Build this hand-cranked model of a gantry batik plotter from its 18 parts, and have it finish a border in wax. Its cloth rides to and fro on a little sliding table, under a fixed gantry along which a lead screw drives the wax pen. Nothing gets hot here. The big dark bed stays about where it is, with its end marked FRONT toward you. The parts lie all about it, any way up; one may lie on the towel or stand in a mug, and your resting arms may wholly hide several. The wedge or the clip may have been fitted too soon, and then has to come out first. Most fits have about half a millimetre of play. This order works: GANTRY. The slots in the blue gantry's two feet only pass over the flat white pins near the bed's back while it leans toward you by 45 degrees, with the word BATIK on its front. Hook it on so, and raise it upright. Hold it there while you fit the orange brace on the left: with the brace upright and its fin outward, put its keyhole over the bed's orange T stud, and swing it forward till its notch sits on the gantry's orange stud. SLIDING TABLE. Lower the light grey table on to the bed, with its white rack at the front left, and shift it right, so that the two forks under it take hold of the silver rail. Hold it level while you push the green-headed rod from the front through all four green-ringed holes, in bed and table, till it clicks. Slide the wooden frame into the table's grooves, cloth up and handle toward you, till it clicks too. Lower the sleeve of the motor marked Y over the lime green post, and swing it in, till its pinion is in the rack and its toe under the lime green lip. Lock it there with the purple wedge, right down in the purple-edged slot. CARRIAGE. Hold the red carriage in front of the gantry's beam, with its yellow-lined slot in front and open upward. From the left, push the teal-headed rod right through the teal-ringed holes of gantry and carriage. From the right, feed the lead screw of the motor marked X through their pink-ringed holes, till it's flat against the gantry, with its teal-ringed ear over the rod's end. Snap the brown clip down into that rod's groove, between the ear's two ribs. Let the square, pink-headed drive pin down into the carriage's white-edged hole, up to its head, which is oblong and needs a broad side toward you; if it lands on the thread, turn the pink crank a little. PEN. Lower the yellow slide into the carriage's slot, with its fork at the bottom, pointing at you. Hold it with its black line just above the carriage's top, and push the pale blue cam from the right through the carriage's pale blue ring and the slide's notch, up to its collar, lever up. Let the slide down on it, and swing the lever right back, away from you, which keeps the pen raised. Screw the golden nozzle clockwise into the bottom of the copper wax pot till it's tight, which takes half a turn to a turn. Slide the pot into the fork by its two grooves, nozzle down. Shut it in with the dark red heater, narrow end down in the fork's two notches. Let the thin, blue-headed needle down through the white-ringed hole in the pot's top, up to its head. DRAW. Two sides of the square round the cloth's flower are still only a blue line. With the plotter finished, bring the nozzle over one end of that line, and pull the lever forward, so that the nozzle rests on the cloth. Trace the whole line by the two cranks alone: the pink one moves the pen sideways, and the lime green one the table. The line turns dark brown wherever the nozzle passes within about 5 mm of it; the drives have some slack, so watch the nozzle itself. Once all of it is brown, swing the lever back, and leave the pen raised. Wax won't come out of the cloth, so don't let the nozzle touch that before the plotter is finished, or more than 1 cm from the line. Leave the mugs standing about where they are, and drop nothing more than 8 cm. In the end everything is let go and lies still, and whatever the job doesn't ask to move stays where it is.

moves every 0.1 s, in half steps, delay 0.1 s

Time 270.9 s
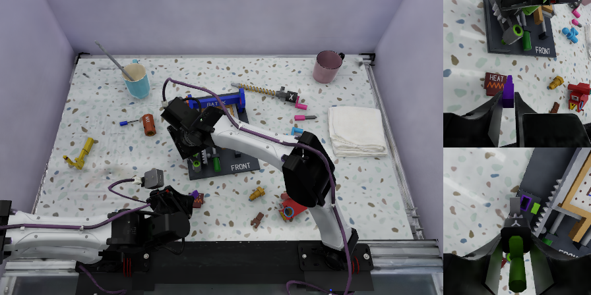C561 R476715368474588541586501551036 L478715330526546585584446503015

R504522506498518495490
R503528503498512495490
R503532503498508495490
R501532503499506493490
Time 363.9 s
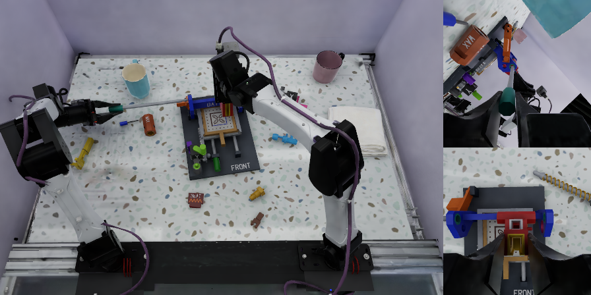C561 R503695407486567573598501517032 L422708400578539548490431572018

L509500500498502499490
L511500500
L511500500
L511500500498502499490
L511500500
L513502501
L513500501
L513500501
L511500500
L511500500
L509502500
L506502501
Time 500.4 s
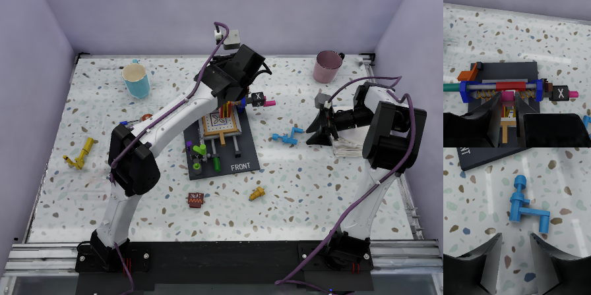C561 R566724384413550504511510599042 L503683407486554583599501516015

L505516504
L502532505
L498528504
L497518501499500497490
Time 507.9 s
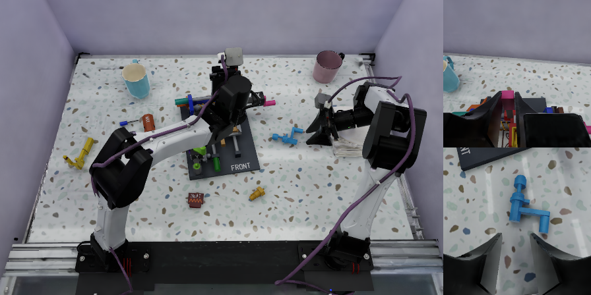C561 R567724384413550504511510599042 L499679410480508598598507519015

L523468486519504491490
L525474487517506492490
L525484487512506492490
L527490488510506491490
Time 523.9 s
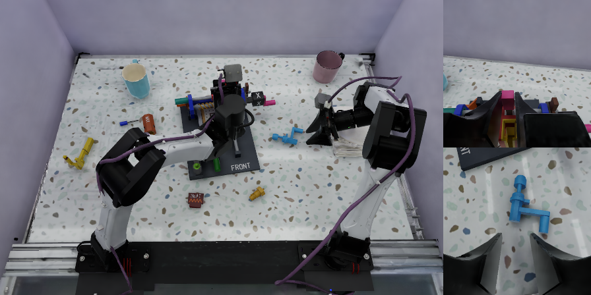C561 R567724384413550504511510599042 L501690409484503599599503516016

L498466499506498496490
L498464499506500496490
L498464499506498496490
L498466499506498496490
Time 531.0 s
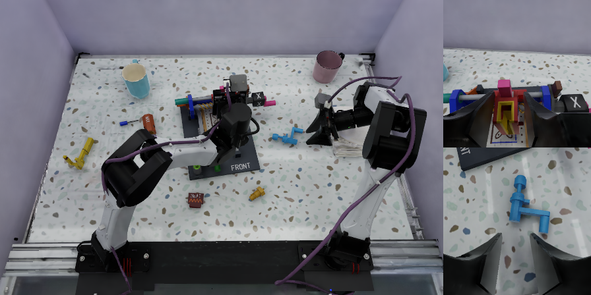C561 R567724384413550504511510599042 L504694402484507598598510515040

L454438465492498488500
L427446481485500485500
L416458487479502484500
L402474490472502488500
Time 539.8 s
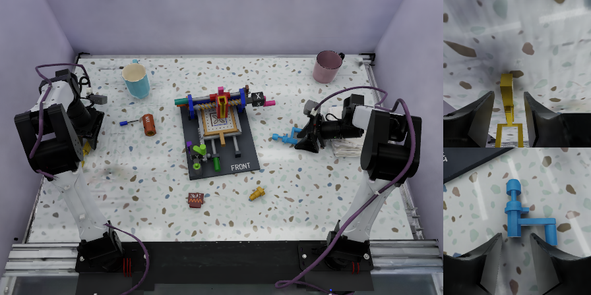C561 R559731384416550519527509596042 L393734381499600502598501478041

R496504500 L502510496
R498504499 L502510496
R501504498 L501510498
L501510498
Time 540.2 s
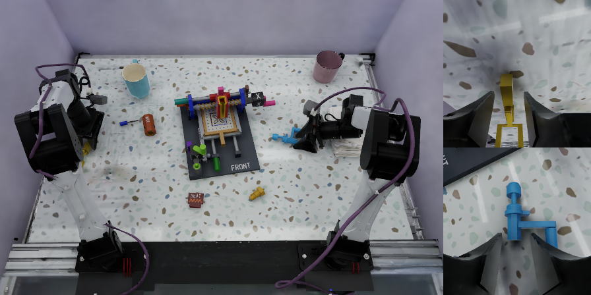C561 R559731384415549519527509596042 L393734381499600502598501478041

L501510498
L501508498
L501508498
L501506498
hold
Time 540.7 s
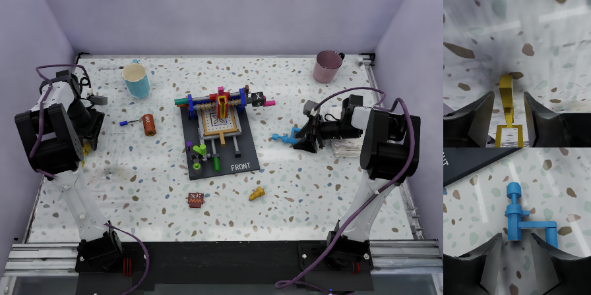C561 R559731384415549519527509596042 L393735381499600501598501478041

hold
hold
hold
R501500498499500497460 L500500500497500501460
R501500498499500497460 L500500500497500501460
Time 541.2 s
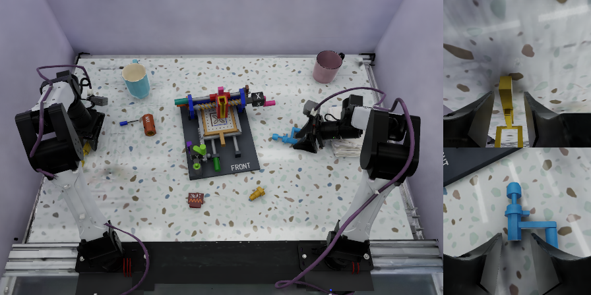C561 R559731384415549519527509596030 L393735381499600501598501478028

R501500498499500497471 L500500500499500502472
R502500501501500498483 L498498504500500500487
R502500501501500498483 L498498504500500500487
R502500501501500498483 L498498504500500500487
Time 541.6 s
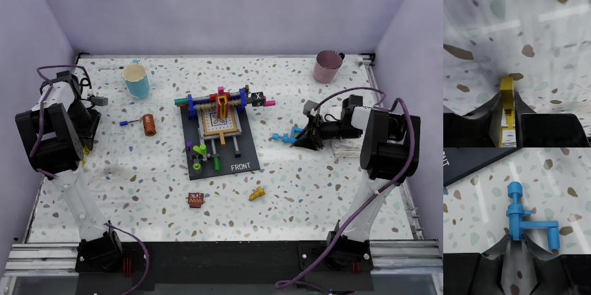C561 R558731384415549519527510596018 L393735381499600501598501478014

hold
hold
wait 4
R504458515508500497490 L504458511507496499490
R508416527516500498490 L508420521514492497490
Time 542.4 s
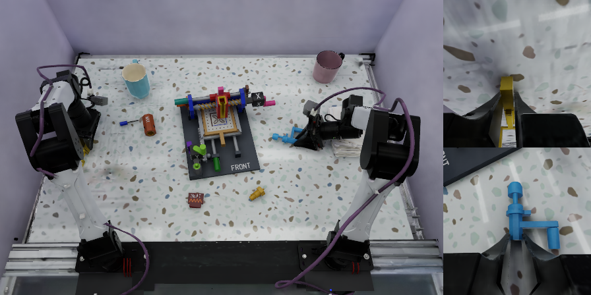C561 R559731384415549519527510596018 L393735381499600501598501478014

R498406530528498497490 L534408521521490496490
R487404529540496498490 L562408518528490497490
R478420521544494499490 L582416507530490496490
R472440518544492499490 L594420508535492495490
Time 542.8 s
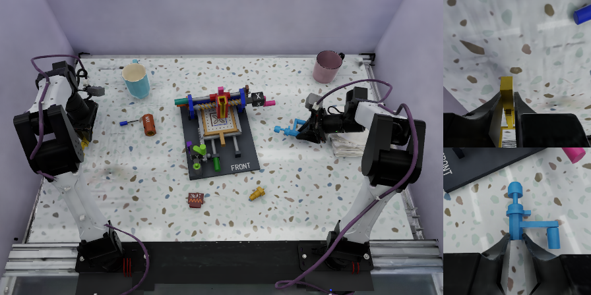C561 R558721387416549523526498597018 L397725384499600509598502482014

R472450520543492501490 L590426513539490495490
R472448525545492502490 L582430518541488496490
R472440529549492502490 L578428521545486498490
R469436530553490503490 L580426526546486500490
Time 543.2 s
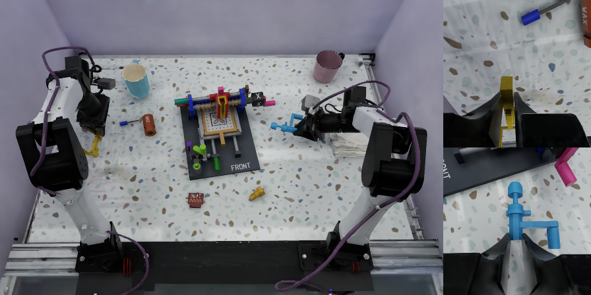C561 R555718387416547528522483596018 L410716385500597524599504485014

R469436530551490503490 L574430526546486500490
R470438528551490503490 L571432527546486500490
R468438528552490505490 L568432525548484501490
R469440526552490505490 L565434526548484501490
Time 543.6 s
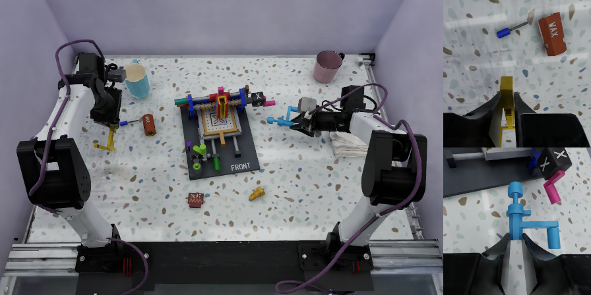C561 R552714390416544533518465592018 L423708386499592540599505489014

R469438526553488503490 L570430529550484500490
R468434528555488504490 L571428533550484500490
R469434526553488503490 L567430531550484500490
R468434523556488502490 L567428531551482498490
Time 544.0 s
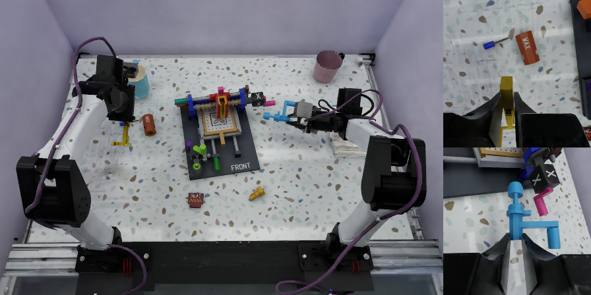C561 R549711392416538538515449585018 L435700388498584555599508493014

R468434523556488502490 L565428531554482497490
R469434521556488502490 L563426532552482496490
R471440522556488501490 L564422532554482495490
R470446524555488500490 L566418533557482494490
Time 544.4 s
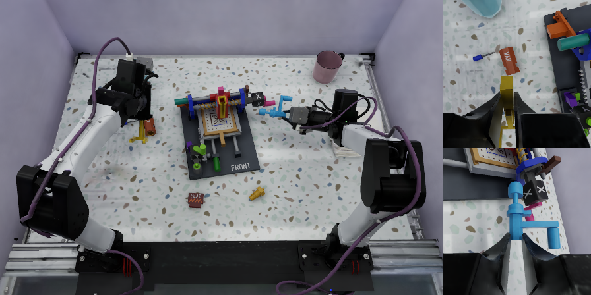C561 R545708395415531542511433573018 L448694390495572569600509497014

R473452523555488498490 L563420532555482494490
R471452522555488498490 L567422531555482494490
R472456520555488498490 L568424534555480494490
R472462518553490499490 L566432533553480495490
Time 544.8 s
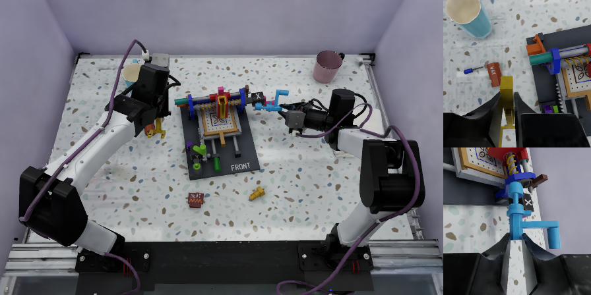C561 R541704397413524543507420559018 L461687392494558581600509501014

R472462518553490499490 L564430532552480492490
R473462517553490499490 L562430533552480490490
R473458517554490497490 L564424532553480488490
R479464513545492498490 L543430527544482489490
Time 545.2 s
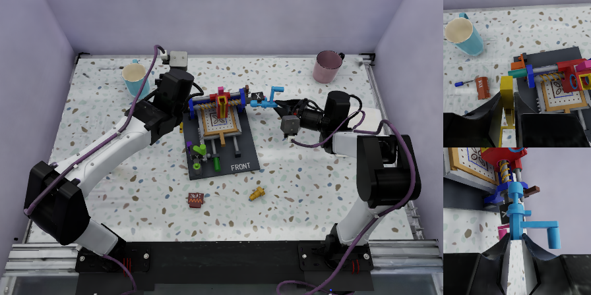C561 R538703399412518544505412546018 L471682394492545589599509505014

R480464511543492497490 L545424526545484487490
R480468511545492498490 L550414526547484488490
R476470509546492498490 L565402526551486487490
R480474506539492500490 L558410521545490487490
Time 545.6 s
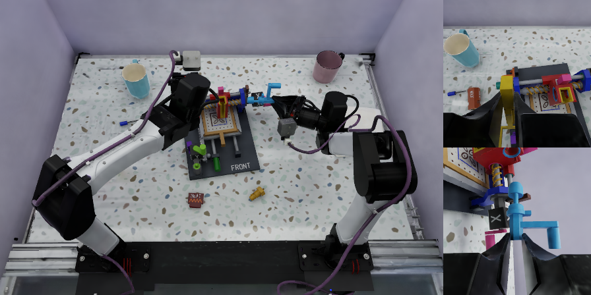C561 R536701401411513544502406533018 L480678396489532594599507509014

R476468509546492498490 L557412518545490487490
R473462512557492499490 L556414518547486488490
R476464511551492498490 L546424514542488490490
R472474514551490498490 L555428509542490488490
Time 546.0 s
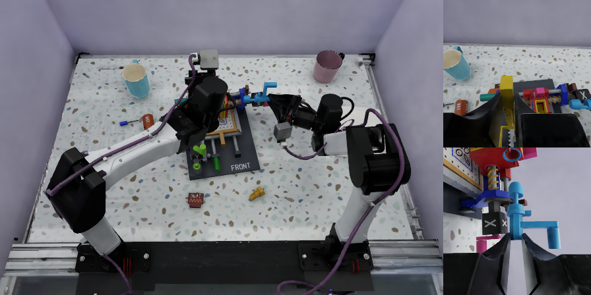C561 R533702402410508542500402519018 L491673398489518598599505510014

R470474520551490498490 L551428509541488487490
R453474512546490500490 L551432513542486483490
R440476502537490501490 L554442511539488484490
R450466495528494501490 L534448506531490483490
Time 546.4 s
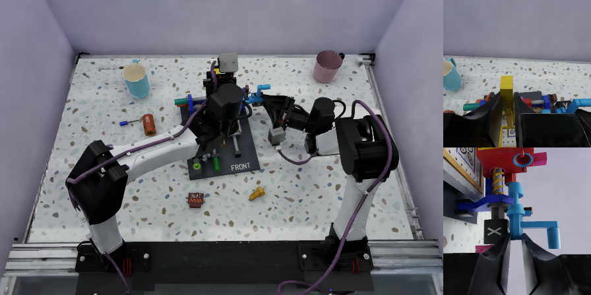C561 R527704403408504538498400506018 L500672400487506599599504512014

R471466502521498502490 L510460502523492486490
R493468510518504504490 L494466499518492488490
R503470514516504503490 L490476498513494490490
R503472512516504503490 L491492496509496493490
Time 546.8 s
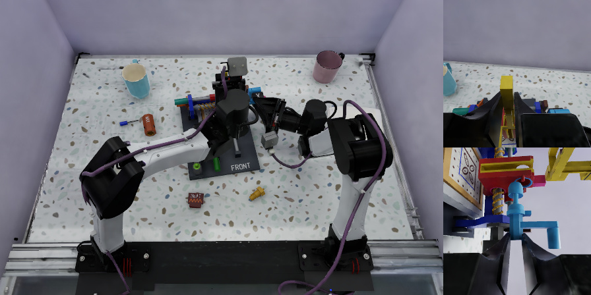C561 R523704402406503535498400504018 L503670401485500599599501515014

R503474512514504502490 L493506497506496496490
R503474512514504502490 L493514497
R502476510514504502490 L493514497504498500490
R502476510514504502490 L491512496
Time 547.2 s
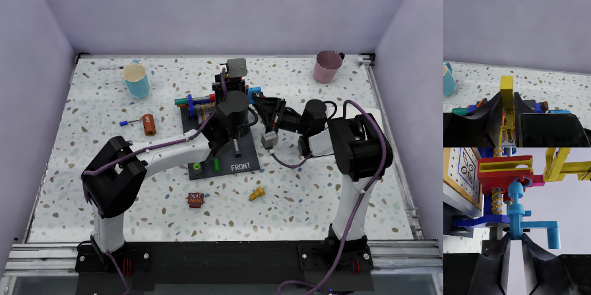C561 R523703402407503535498400503018 L502673401485500599599502515014

R502478510512504503490 L491508496504498500490
R502480510510502502490 L493502497505498498490
R501482507510502502490 L494498498504498495490
R501484507510502502490 L493496495504498495490
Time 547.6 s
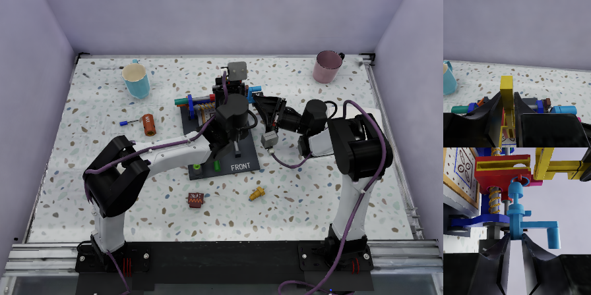C561 R523703402407502536499400502018 L502675401485500599599503515014

R501484507508502501490 L493492495504498495490
R501488507506502501490 L493494495504498495490
R502492505 L493492495504498495490
R501496503 L493492495504498495490
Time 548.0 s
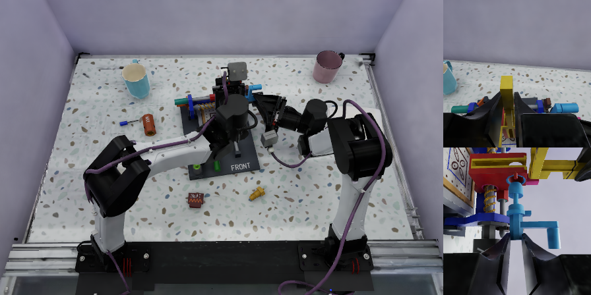C561 R523701403407500536499400498018 L502675401484500599599503516014

L494490498504498495490
L497488497
L499488497
L499492497
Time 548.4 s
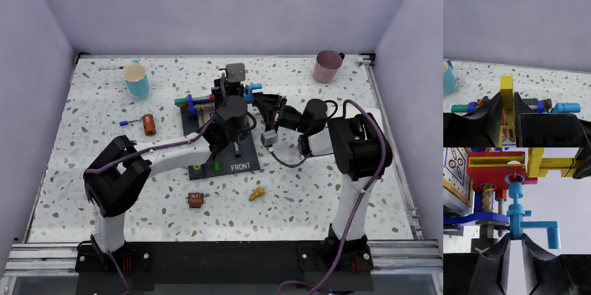C561 R523701403407500537499400498018 L501675401483499599599500517014

L499494497
L499494497
L499494497
L501494498
L501494498
L501494498
L501494498
L498494499
L500496500
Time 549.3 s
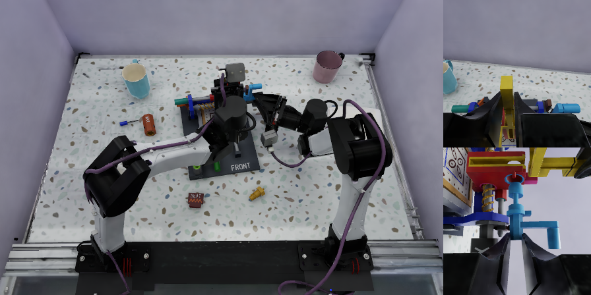C561 R523701403407500537499400498018 L501674400483498599599500517014

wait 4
L500504500
L501506498502500501490
L502510496
L502514496
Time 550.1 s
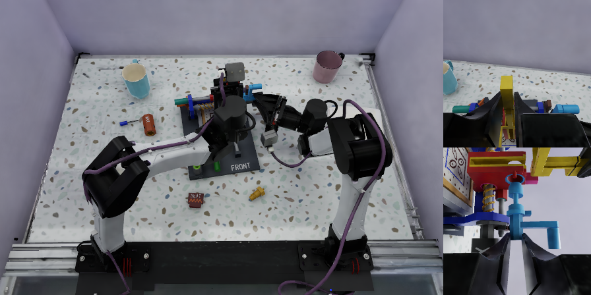C561 R523701403407500537499400498018 L501674400483498599599501517014

L503518497
L503518499
L504520500
L504524502
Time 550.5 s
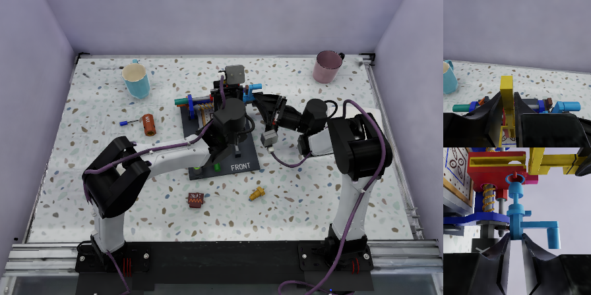C561 R523701403407500537499400498018 L501675400483497599599501517014

L504528502502500501490
L506532502
L506532502
L507530503
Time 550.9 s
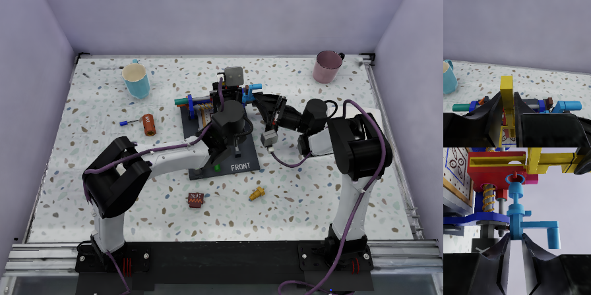C561 R523701403407500537499400498018 L501675399483496599599500517014

L507530503
L507530503
L507532503
L506530502
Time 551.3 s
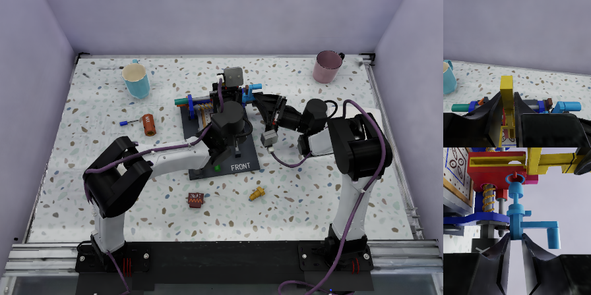C561 R523701403407500537499400498018 L501677399483496598599500517014

L504518502
L502510501
hold
hold
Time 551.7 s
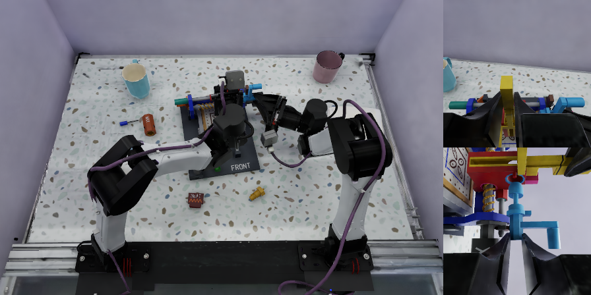C561 R523701403407500537499400498018 L501679400483496598599500517014

hold
L498510506
L495518511500502500490
L494528513
L494536513
L498536510
L496532509
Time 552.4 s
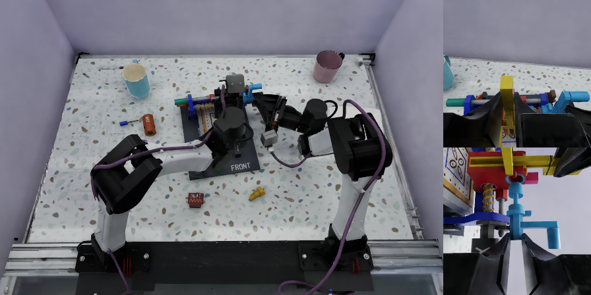C561 R523701403407500537499400498018 L501684400484497599599502516014

L497520507
L497514507
L497512507
L497508507
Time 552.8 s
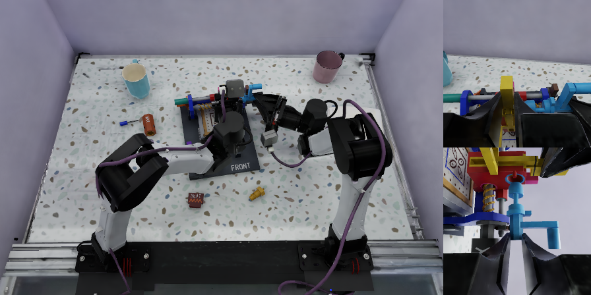C561 R523701403407500537499400498018 L501688400484497599599502516014

L497510507
L495510507500500500490
L495508507
L497506503
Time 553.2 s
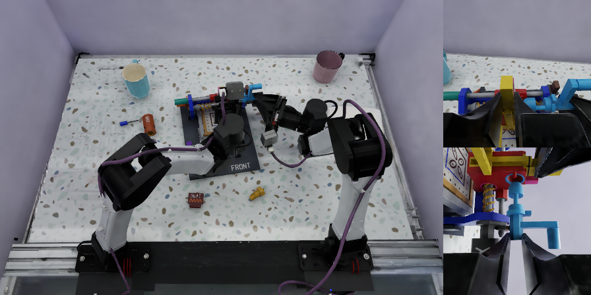C561 R523701403407500537499400498018 L501690400484497599599502516014

L498504499
hold
L495502502
L495502502
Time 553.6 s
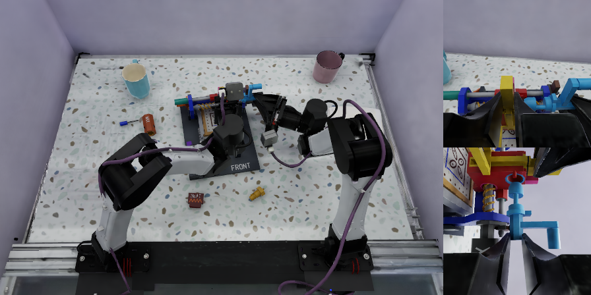C561 R523701403407500537499400498018 L501690400484497599599502516014

L497502503
L497502503
L497502503
L497502503
L497502503
L497502503
L497502501
R494500499
R489502500
R484500497
R480500496
R474500495
R474500495
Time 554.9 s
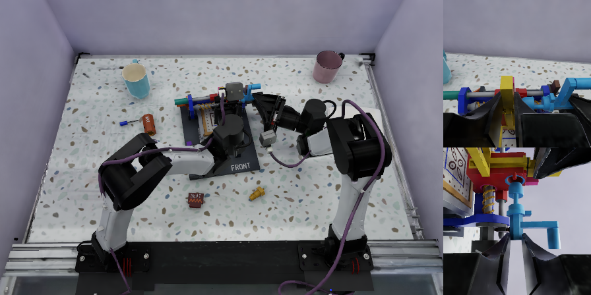C561 R521701403407500537499400498018 L501690400484497599599502516014

R476502496
R477502497
R477502497
R475500498
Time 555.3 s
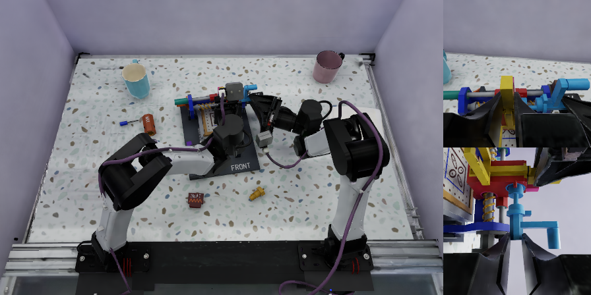C561 R519701402407501536499400499018 L501690400484497599599502516014

R473500497
R475500498
R479500498
R479498498
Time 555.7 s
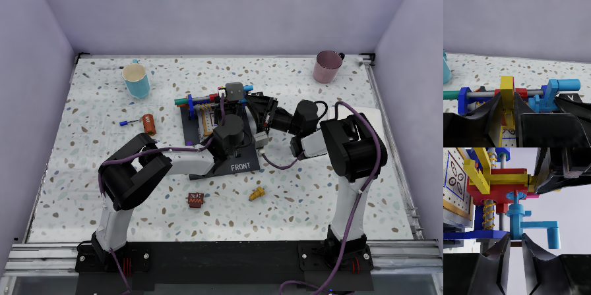C561 R516701402407501537499400498018 L501690400484497599599502516014

R483500499
R487500499
R491498500
R491500500
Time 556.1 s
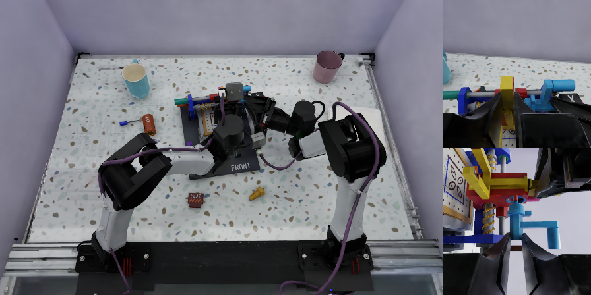C561 R515701401407501537499400498018 L501690400484497599599502516014

R491498500
R491498500
R494498499
R496498500
R497498501
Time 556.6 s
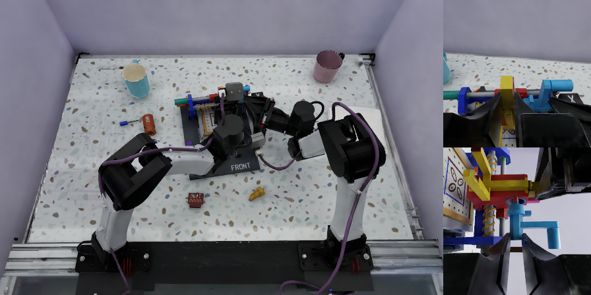C561 R514701401407501537499400499018 L501690400484497599599502516014

hold
hold
hold
hold
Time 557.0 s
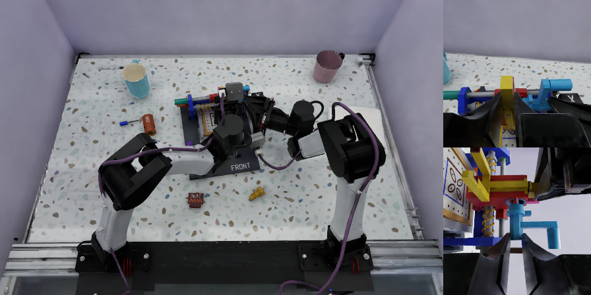C561 R514701401407501537499400499018 L501690400484497599599502516014

R496500500
R493500501501500503490
R488498502
R487498501
R485498500
R485498500
